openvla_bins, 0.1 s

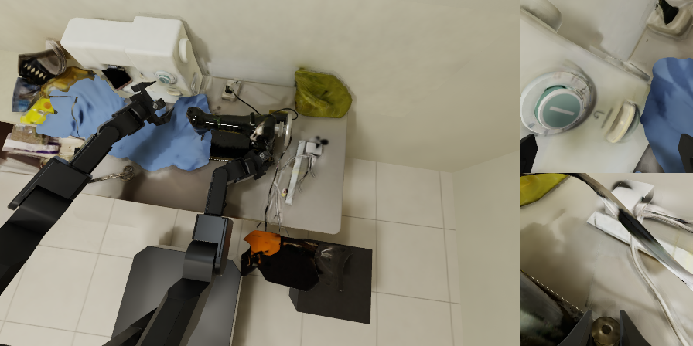R 44 -53 907, 76 -28 59, 43 90 -12, 19. L -347 -272 833, 43 -67 61, 41 74 54, 100. Camera 891, 0 -27 -96

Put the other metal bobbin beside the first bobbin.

118 132 124 127 128 126 14 129 128 129 128 128 128 255
